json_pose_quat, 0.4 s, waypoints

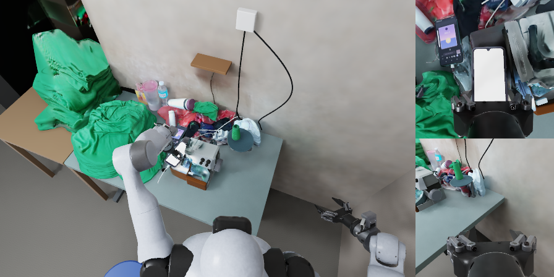R 296 -447 239, 75 31 -59, 37 -93 -1, 90. L 587 258 105, 19 -11 -97, -53 -85 -1, 80. Camera -84 42 1304, 55 3 -83, 3 -100 -2
{"right": {"position": [0.296, -0.447, 0.239], "rotation": [0.090, -0.875, -0.167, -0.446], "gripper": 0.090}, "left": {"position": [0.587, 0.258, 0.105], "rotation": [0.026, 0.955, -0.275, 0.109], "gripper": 0.080}}

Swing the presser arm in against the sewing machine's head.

{"left": {"position": [0.587, 0.260, 0.101], "gripper": 0.068}}
